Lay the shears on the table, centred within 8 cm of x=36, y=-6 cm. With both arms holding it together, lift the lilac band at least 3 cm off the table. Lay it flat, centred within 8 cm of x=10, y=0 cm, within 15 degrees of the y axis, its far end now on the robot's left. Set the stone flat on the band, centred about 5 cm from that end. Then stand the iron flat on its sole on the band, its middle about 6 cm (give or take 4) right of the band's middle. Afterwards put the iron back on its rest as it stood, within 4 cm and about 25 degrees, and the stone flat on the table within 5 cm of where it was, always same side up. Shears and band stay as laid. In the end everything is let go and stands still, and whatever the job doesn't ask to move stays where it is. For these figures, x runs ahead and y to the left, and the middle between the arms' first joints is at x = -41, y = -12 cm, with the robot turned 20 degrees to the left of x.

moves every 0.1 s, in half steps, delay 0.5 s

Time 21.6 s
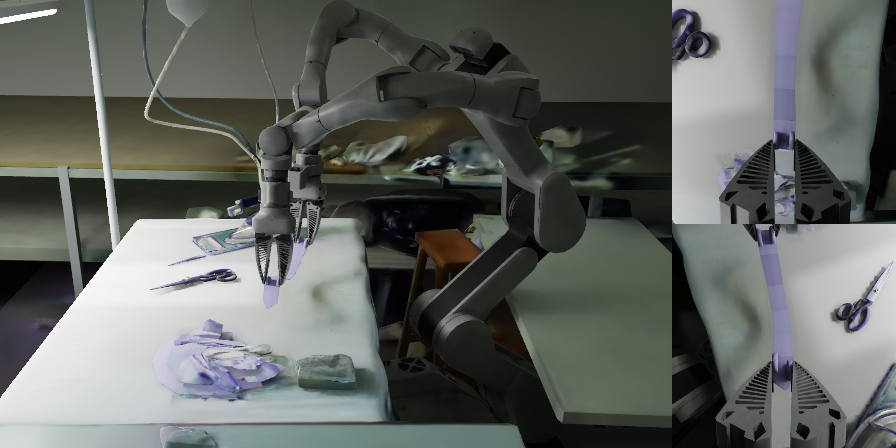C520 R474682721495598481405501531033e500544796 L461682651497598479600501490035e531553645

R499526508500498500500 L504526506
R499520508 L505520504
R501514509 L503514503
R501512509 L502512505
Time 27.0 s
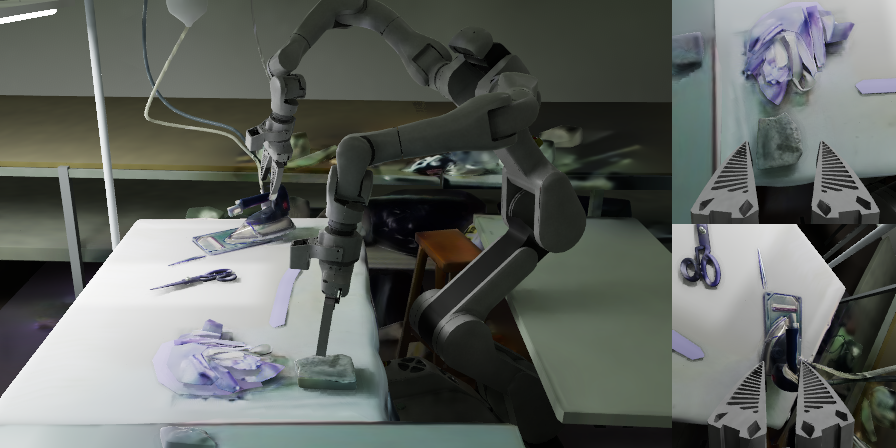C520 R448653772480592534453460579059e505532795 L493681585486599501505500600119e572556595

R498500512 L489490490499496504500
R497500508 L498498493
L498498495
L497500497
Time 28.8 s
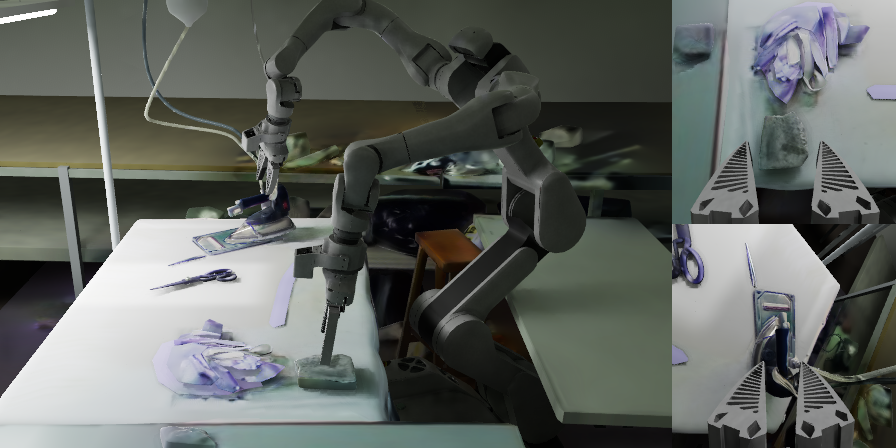C520 R443657778478591536454458578059e504535796 L493687582483599500499500600119e572556595

R496512501 L504516501
R495506496 L502510501
R496502494499500502460e498512506 L503506499498500499465
R496500494499500502460e499512504 L504504499498500499465
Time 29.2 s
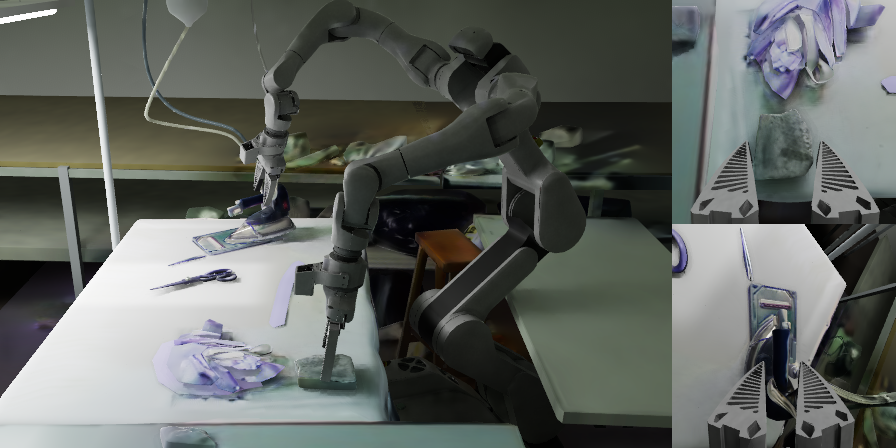C520 R442667783479591536453458578059e503542800 L494695582484599500501500600119e569560595

R500500500500500500460 L500500500500500500480
R500500500500500500472 L500500500500500500480
R500500500500500500472 L500500500500500500480
R500500500500500500472
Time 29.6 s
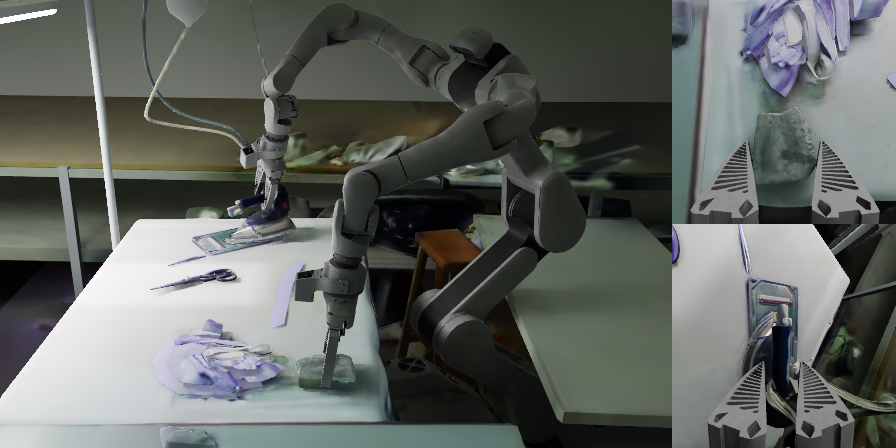C520 R441669783478591535453459578042e502544800 L494697582484599501501500600105e569561596

hold
hold
hold
hold
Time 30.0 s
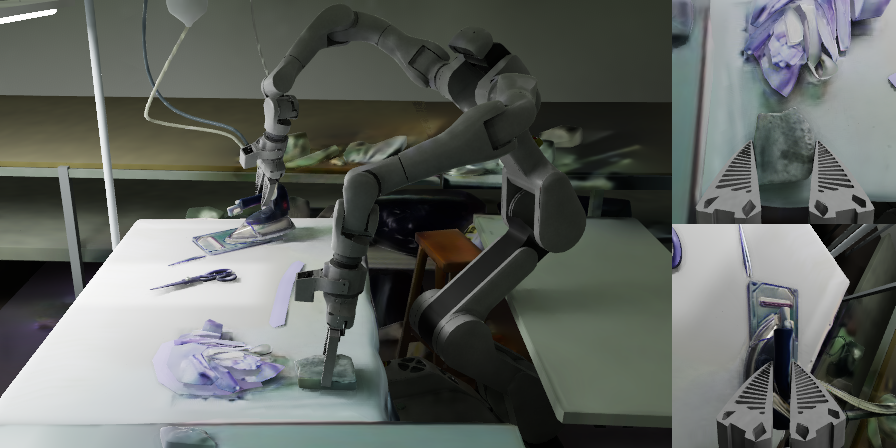C520 R441669783478591535454459578030e502545801 L494697582484599500501500600105e569561595

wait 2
R500488500 L502490501
R500476500 L502478501
R498458499 L502462501
R489442496 L500450500
R486442497 L497450501500502500490
R485446499 L497456501
R485462501 L497474501
R483478500 L498488499
R485486501 L500496500
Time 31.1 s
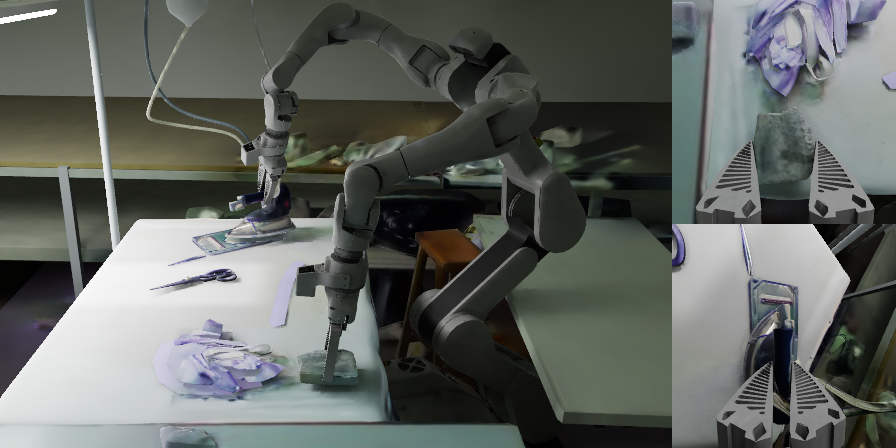C520 R443664783480592535453460579030e503543802 L495692582485599500501500600105e570559595

R487486502 L500496500
R487488502 L499496502
R487488502 L499496502
R489490500
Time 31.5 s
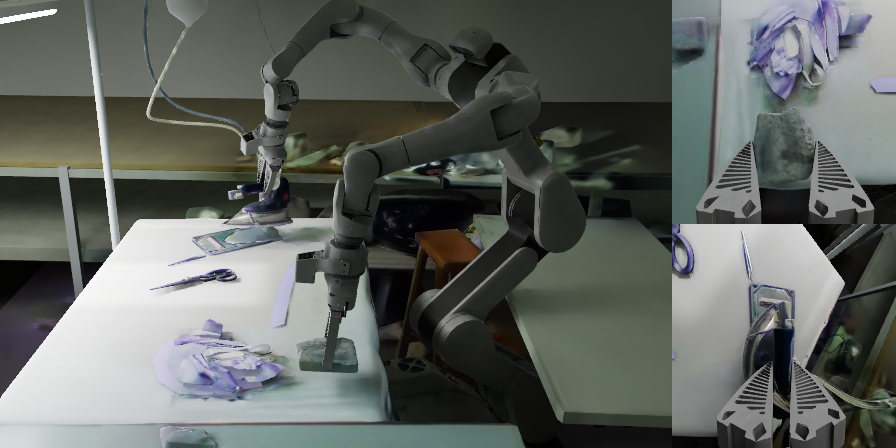C520 R443659783480592535453460579030e505540802 L495687582485599500501500600105e572556595

R492492499
R494496500
hold
hold
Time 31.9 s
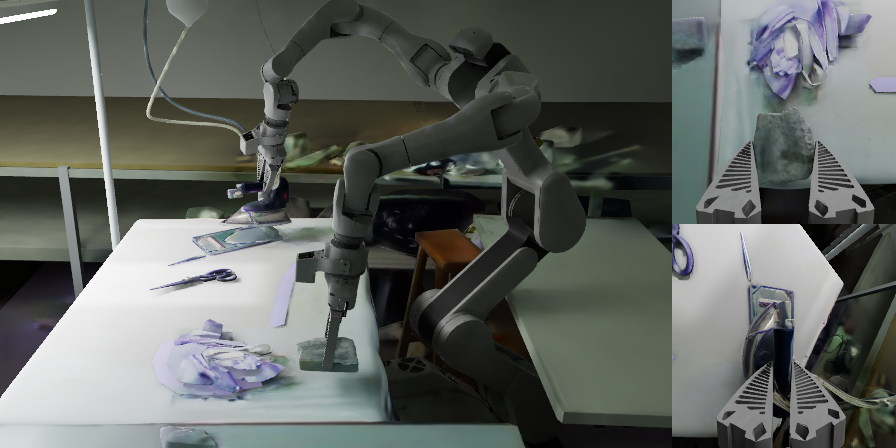C520 R443658783480591535453460579029e505540802 L495687582485599500502500600105e572556595

hold
R507500479500496500490 L494498521500502500490
R515500459500492500490 L490498545500506500490
R523502442500490500490 L484498567500508500490
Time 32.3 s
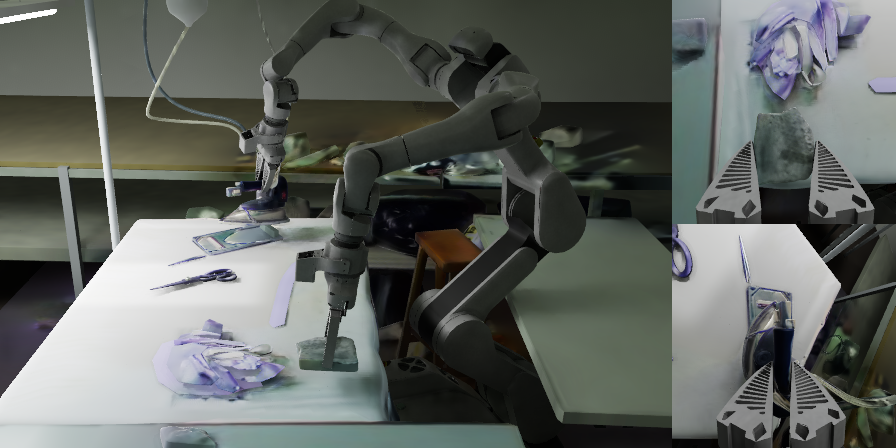C520 R442657783479591535453459578029e505539801 L495686582485599500502500600105e572556595

R525502443501490498490 L484498573500508500490
R523502447501490498490 L484500573501508498490
R525506447501490498490 L482502572501508498490
R530508447501490498490e495476462 L481502572500508500490
R530506445501490498490e497470456 L479502575500508500490
R520502463501494498490 L484502550
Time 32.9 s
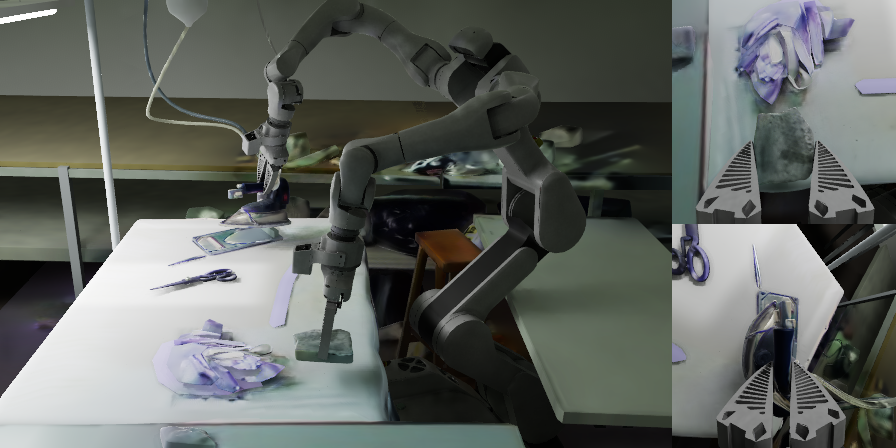C520 R444657774476591534449458576029e504538798 L492685593484599501506500600105e570555596

R515500463500492500490 L480502548500506500490
R521502452500492500490 L475502557500506500490
R529504443499490497490e499478455 L468502576502508501490
R521506465501494498490e501478462 L477502547e468490523
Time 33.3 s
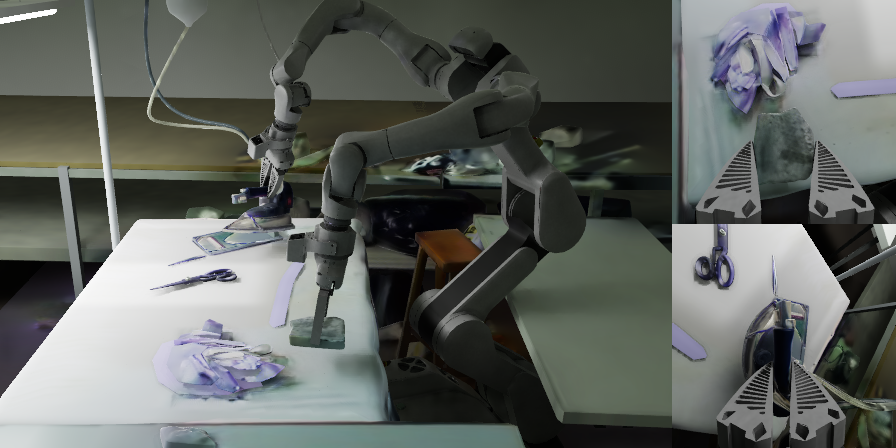C520 R449657763474591533444458572029e503535792 L489685606485599502511500599105e566555598

R520504467501494498490 L476504544500504500490e466492528
R522502457501492498490 L464500553499504502490
R529504444501490498490 L456500569499506502490
R522508468501494498490e503484463 L476504544
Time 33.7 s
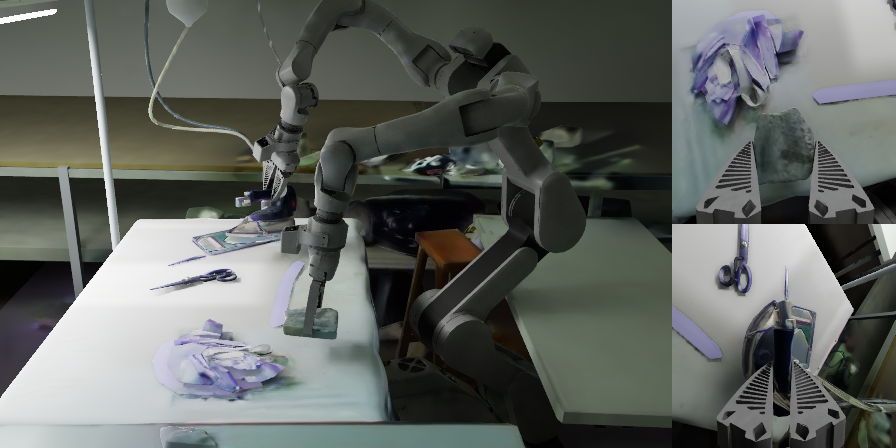C520 R451657754472591531441458569029e502531786 L484685618485599503516500599105e561555601

R521508471501494498490e505482462 L474504544500504500490
R524502458501492498490 L463506550500506500490
R527502442500490500490 L457506565502506501490
R521504465501494498490 L475506546
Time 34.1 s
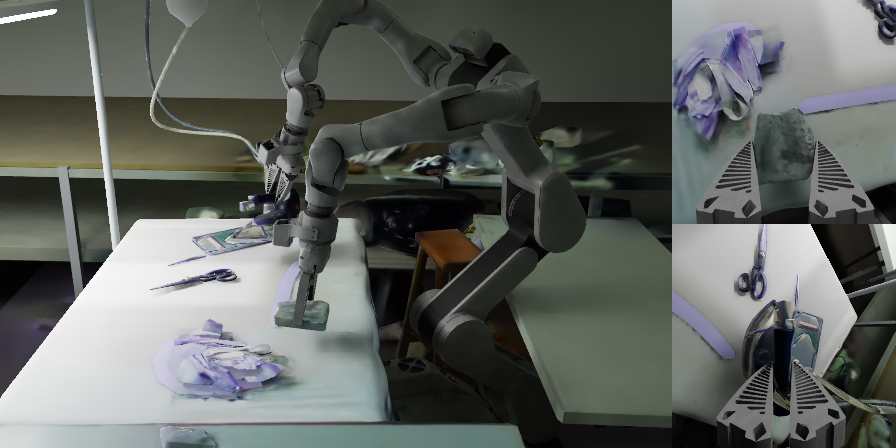C520 R455657745471591529437458566029e502528779 L479685628485599503519500598105e554554607

R522506468501494498490 L477510547501504498490
R526506456501492498490e506492455 L466514554501506498490
R529508444501490498490e508492450 L464514566501506498490
R530504441501490498490 L477530541
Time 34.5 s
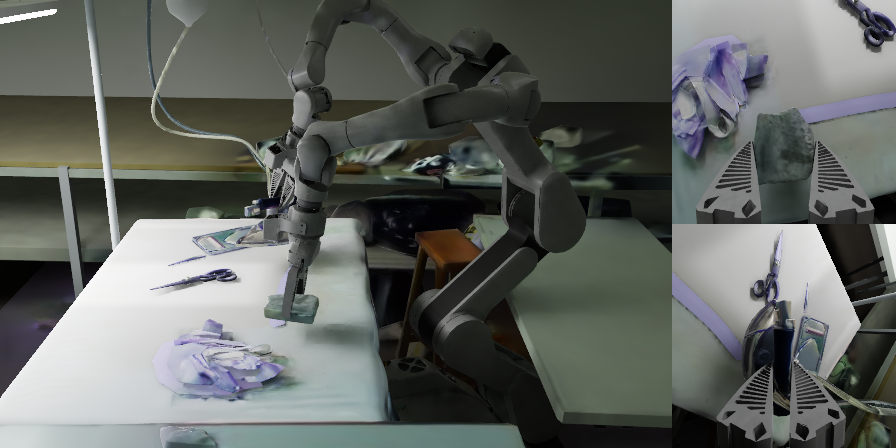C520 R458657736469591528434458562029e503526772 L472685637484599503523501597105e547555614

R528502434501490498490 L490544522
R527508450501492498490 L497544509500502500490
R525514454501490498490 L499534504
R528516446501490498490 L499528502
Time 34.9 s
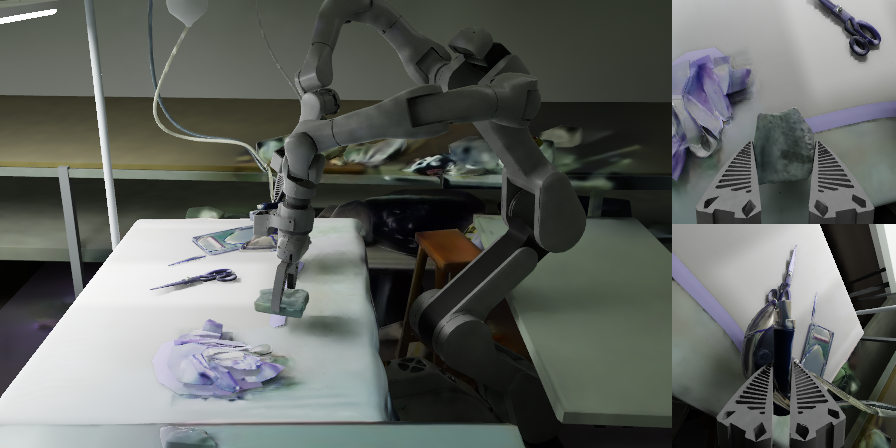C520 R462657728468591527430458558029e503525764 L466687646485599504526500596105e541557621

R525514454501492498490e507504456 L500520500
R519526471e506510460 L500510500500498500516
R518536474501496498490 L498506499500498500516
R514530479 L498504499500500500514
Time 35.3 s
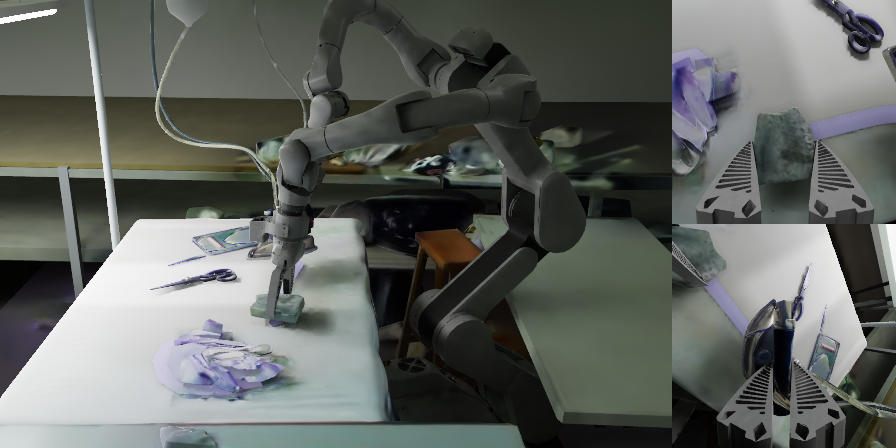C520 R466657717465591524426458553029e504526755 L464694649485599504528500596105e537561626

R512532490 L502506501
R505536493 L503508499
R503536497 L503510499
R501530498 L503508499
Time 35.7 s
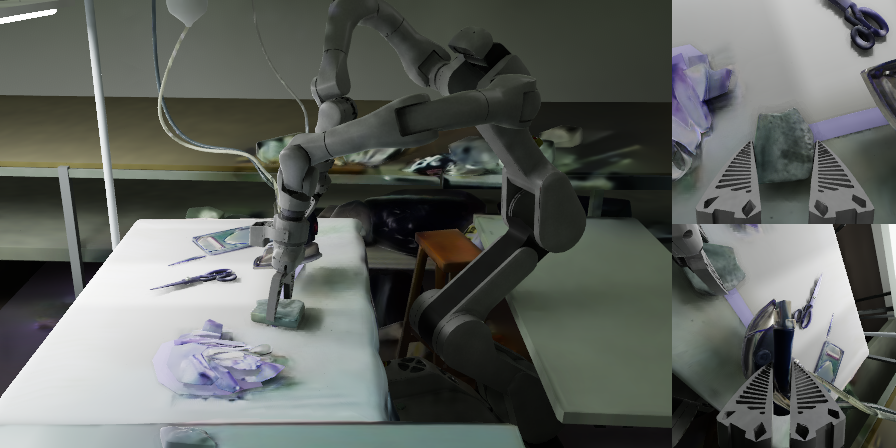C520 R469661708464591522424458550029e505528749 L464696649485599504528500596117e537562626

R501524498 L501504498e497494508
R499522497 Le497492508
R499518502 L497496503
R500516500
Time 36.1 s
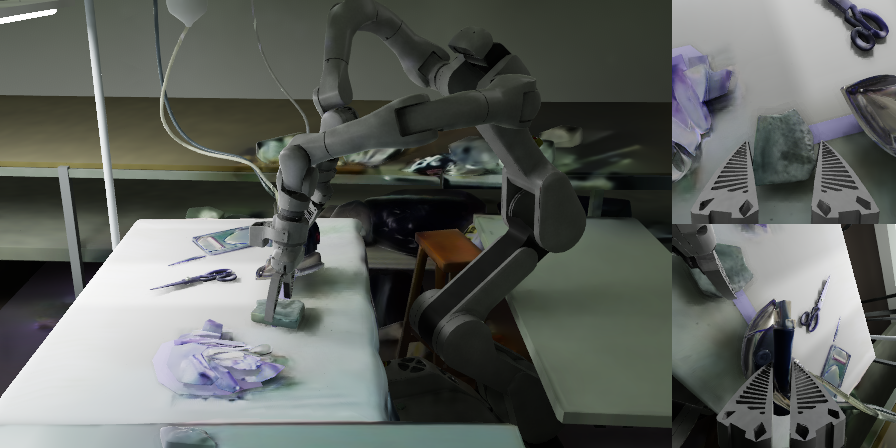C520 R470666706465591522423459549029e504531746 L464696650485599504528500596119e537562627

R499514497
R499514497
R499514497
R502514501
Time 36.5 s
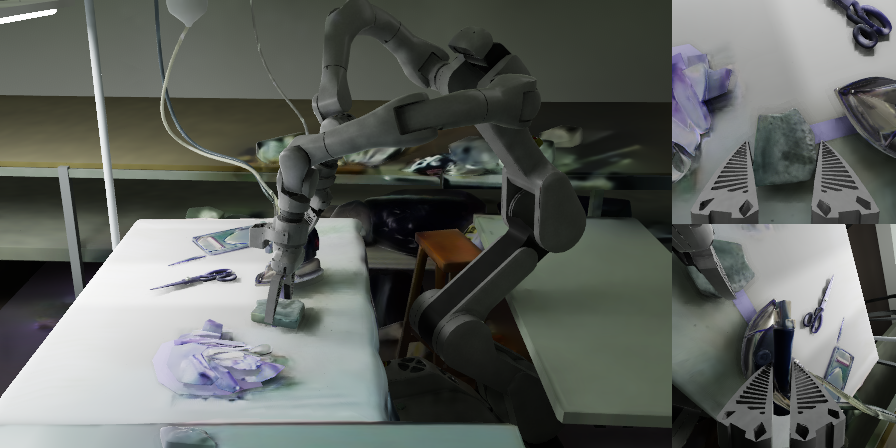C520 R470669705465591522423458549029e503534744 L464697649485599504528500596119e536562627

R505510504503498499526
R506508506501500498526
R505506508501500498524
R510508508501500496505
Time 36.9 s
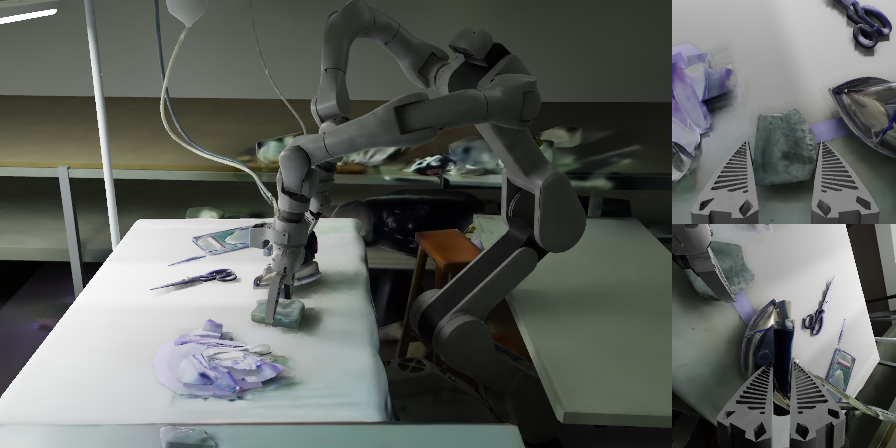C520 R469671703464591521424458549029e502536743 L464697649485599504528500596119e536562627

R511508506
R511508506
R509508503
R508506503
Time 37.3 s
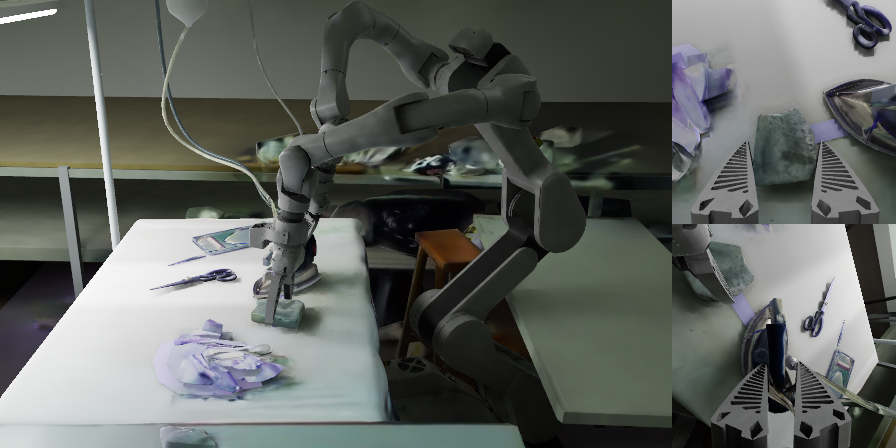C520 R468671703463591521424458549052e502536742 L464697649485599504528500596119e536562627

R506504502
R504502501
hold
hold
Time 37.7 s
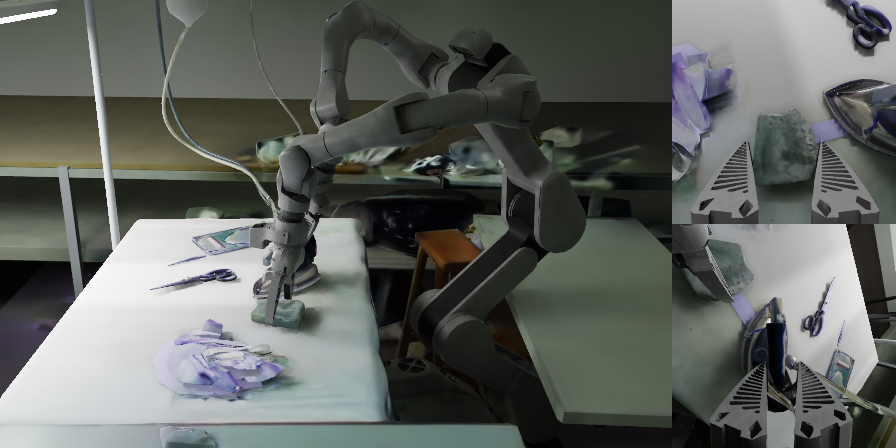C520 R468671703464591522423458548053e502536742 L464697649485599504528500596119e536562627

hold
hold
R500500500500500500460 L500500500500500500465
R500500500500500500460 L500500500500500500465
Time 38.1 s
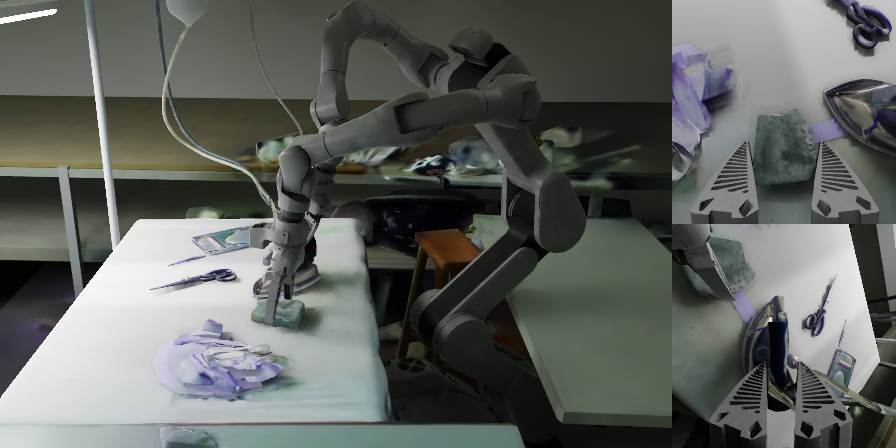C520 R469672703465591522423458548053e502537742 L464697649485599504528500596119e536562627

R497498501500500500465 L499502497500500500480
R496498501499500502474 L499500497500500500480
R496498501499500502474 L501500498500500500480
R496498501499500502474
R496478501
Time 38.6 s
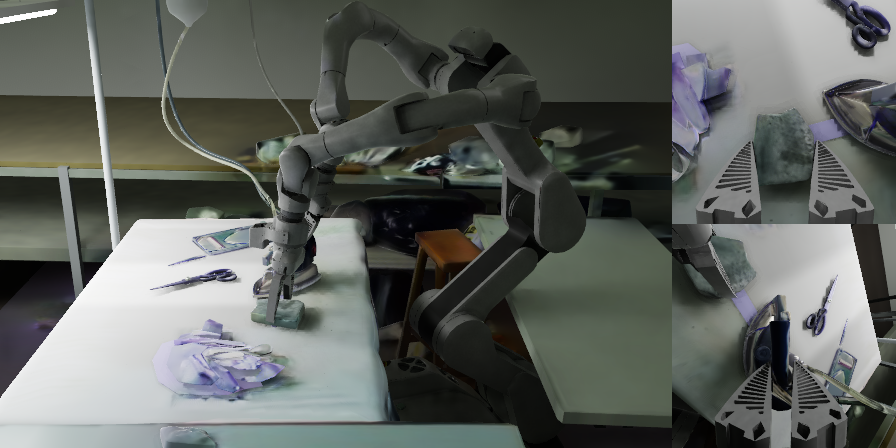C520 R469672703465591522423459549027e502537742 L464697650485599504528500596106e536562627

R496456501
R492434505 L500488500
R488422509499502502490 L500474500
R488432510 L498470499
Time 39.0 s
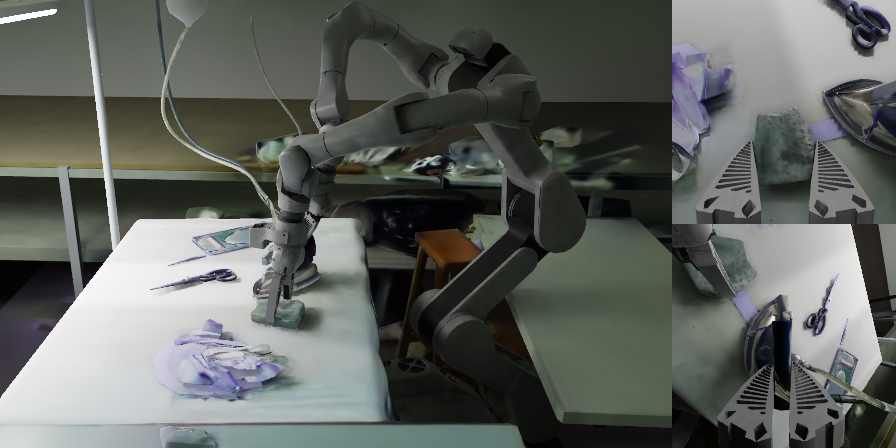C520 R469672703465591522423459549027e502536743 L464697650485599505528500596106e536562627

R483456530499506502490 L499460491
R477472551497512503490 L505454485499496502490
R476480566499514502490 L507450481
R474484561497512503490 L516464467500496500490
